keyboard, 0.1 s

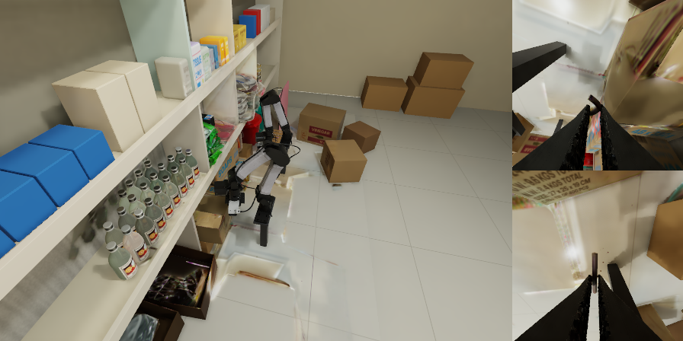R 99 1169 1606, 2 100 0, 38 -1 93, 11. L -114 1021 922, -3 98 19, -100 -2 -3, 17. Camera 1370, 0 64 77, 100 0 0

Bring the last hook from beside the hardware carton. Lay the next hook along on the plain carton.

R> d3 r3 w28 x11 L> d12 f4 w27 e11 x17
